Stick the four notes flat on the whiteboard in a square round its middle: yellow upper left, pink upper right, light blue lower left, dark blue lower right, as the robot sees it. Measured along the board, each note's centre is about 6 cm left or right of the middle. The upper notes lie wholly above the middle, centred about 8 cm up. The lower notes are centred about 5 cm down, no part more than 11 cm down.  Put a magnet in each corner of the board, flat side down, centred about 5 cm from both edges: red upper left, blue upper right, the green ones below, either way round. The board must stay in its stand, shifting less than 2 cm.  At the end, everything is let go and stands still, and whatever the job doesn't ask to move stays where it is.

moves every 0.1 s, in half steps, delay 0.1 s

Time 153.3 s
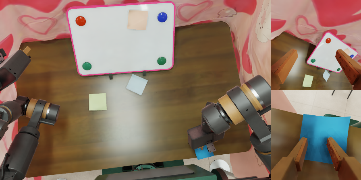C580 R574780237518586453406500465026e549641262 L412692312511565575582451531053e408721272

R500502500
R500504500
hold
hold
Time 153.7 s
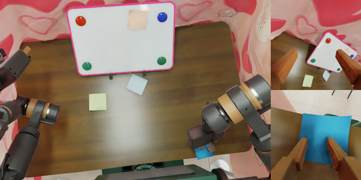C580 R574780237518586453406500465026e549642262 L412692312511565575582451531053e408721272

R500504500
hold
hold
R500504500
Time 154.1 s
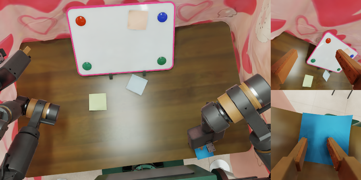C580 R574781237518586453406500465026e549642263 L412692312511565575582451531053e408721272

R500504500
hold
R500504500
R500504500
R500500500
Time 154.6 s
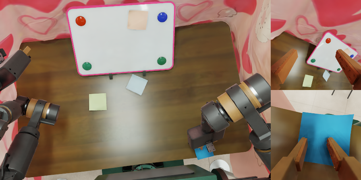C580 R574781237517586453406500466026e549643263 L412692312511565575582451531053e408721272

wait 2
R500500500
R500498500
R500496500
hold
R498500500
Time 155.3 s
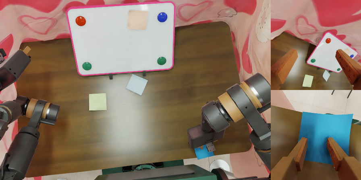C580 R574781237517587453406500466026e549642263 L412692312511565575582451531053e408721272

R496500498
R491500495500504500500
R485500492
R483500492500504500500
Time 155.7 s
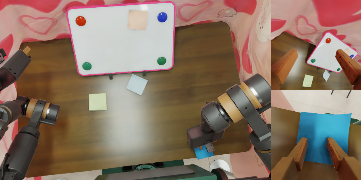C580 R573781236517586453406500467026e548642262 L412692312511565575582451531053e408721272

R483500492500506500500
R487500494
R487500494500502500500
R485500492500504500500
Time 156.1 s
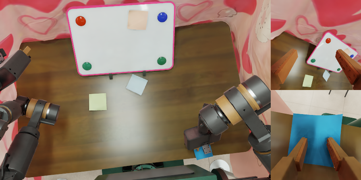C580 R569781235515587452405501470026e547642261 L412692312511565575582451531053e408721272

R485500492
R487500494500504500500
R489500495
R491500495500502500500e486504482
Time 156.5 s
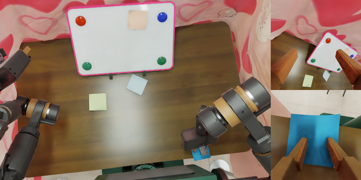C580 R567781234514587452404501473026e546642259 L412692312511565575582451531053e408721272

R490500497e484504482
R492500497500502500500
R492500497
R493500495
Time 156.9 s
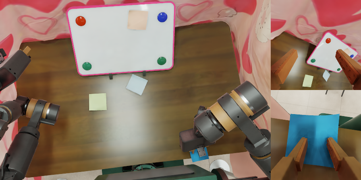C580 R565781233513586451403500474026e544642257 L412692312511565575582451531053e408721272

R492500497500502500500
R494500497e486504482
R494500497e484504480
R496500498500502500500
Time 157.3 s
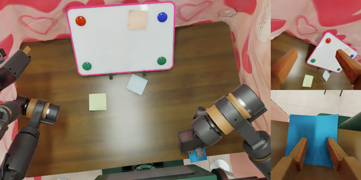C580 R563781232513586451403500475026e543643256 L412692312511565575582451531053e408721272

R496500498
R494500499
R494500497e488504483
R494500497500502500500e486504482
